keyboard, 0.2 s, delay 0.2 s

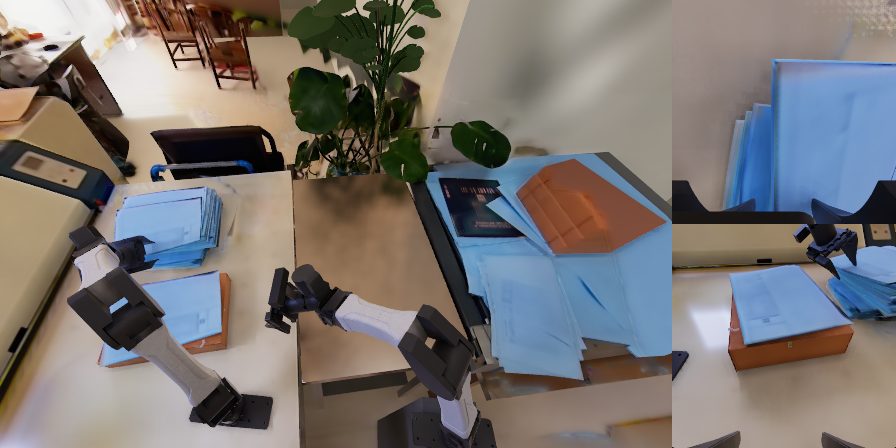R -167 781 296, -90 43 4, 5 1 100, 74. L -577 781 494, -17 80 57, -27 -60 76, 53. Camera 865, 1 79 62, 100 -2 0

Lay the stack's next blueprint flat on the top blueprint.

L> f2 s1 i5 j1 x7
